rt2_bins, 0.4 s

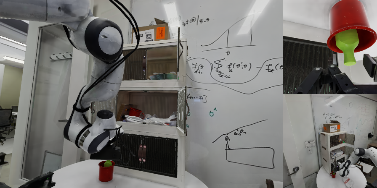R 678 85 124, 58 31 -76, -47 88 1, 48. Camera 3 -410 423, 91 41 8, 41 -91 4

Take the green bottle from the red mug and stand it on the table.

0 128 128 129 128 128 128 113
